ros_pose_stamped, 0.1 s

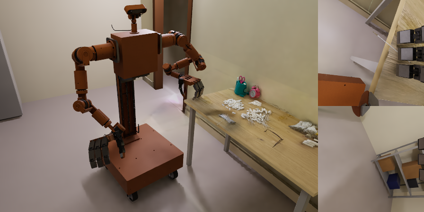R 505 -447 17, 58 15 -80, -16 98 6, 114, tips -129 -30 147, -226 -162 111, -205 -196 107, -176 -221 95. L 125 459 26, -13 -19 -97, 48 85 -23, 69, tips -134 55 132, -163 133 127, -140 161 119, -111 184 113. Base. Camera 1588 -908 987, -72 51 -47, 58 81 0
right_pose: {position: {x: 0.5053, y: -0.4466, z: 0.0166}, orientation: {x: -0.067, y: 0.946, z: 0.056, w: 0.312}}
right_gripper: {position: 0.1140}
right_thumb: {thumb_x: -0.1289, thumb_y: -0.0297, thumb_z: 0.1474}
right_index: {index_x: -0.2260, index_y: -0.1621, index_z: 0.1114}
right_middle: {middle_x: -0.2051, middle_y: -0.1957, middle_z: 0.1070}
right_ring: {ring_x: -0.1764, ring_y: -0.2211, ring_z: 0.0949}
left_pose: {position: {x: 0.1249, y: 0.4594, z: 0.0258}, orientation: {x: -0.255, y: -0.960, z: 0.109, w: 0.040}}
left_gripper: {position: 0.0690}
left_thumb: {thumb_x: -0.1340, thumb_y: 0.0551, thumb_z: 0.1322}
left_index: {index_x: -0.1631, index_y: 0.1331, index_z: 0.1269}
left_middle: {middle_x: -0.1398, middle_y: 0.1611, middle_z: 0.1193}
left_ring: {ring_x: -0.1113, ring_y: 0.1842, ring_z: 0.1133}
base: {forward: 0.0000, left: 0.0000, turn_left: 0.000}

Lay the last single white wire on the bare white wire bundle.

right_pose: {position: {x: 0.5053, y: -0.4465, z: 0.0164}, orientation: {x: -0.067, y: 0.946, z: 0.056, w: 0.311}}
right_thumb: {thumb_x: -0.1289, thumb_y: -0.0298, thumb_z: 0.1473}
right_index: {index_x: -0.2255, index_y: -0.1618, index_z: 0.1119}
right_middle: {middle_x: -0.2050, middle_y: -0.1957, middle_z: 0.1071}
right_ring: {ring_x: -0.1763, ring_y: -0.2211, ring_z: 0.0949}
left_pose: {position: {x: 0.1204, y: 0.4584, z: 0.0317}, orientation: {x: -0.256, y: -0.960, z: 0.107, w: 0.044}}
left_gripper: {position: 0.0679}
left_thumb: {thumb_x: -0.1342, thumb_y: 0.0553, thumb_z: 0.1320}
left_index: {index_x: -0.1629, index_y: 0.1331, index_z: 0.1275}
left_middle: {middle_x: -0.1392, middle_y: 0.1611, middle_z: 0.1221}
left_ring: {ring_x: -0.1120, ring_y: 0.1849, ring_z: 0.1129}
